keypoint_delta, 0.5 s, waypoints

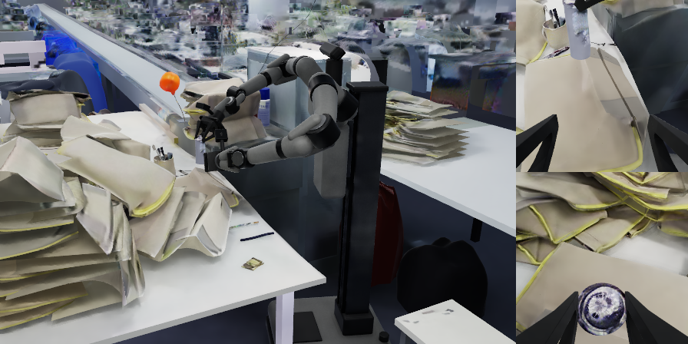R -226 569 1944, -51 59 -63, -77 1 64, 37. L -140 601 1758, -21 34 91, 97 1 22, 75. Camera 812, 0 34 94, 100 0 0

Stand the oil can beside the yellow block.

R516497481506498498511497484 L480492527516503498505500506
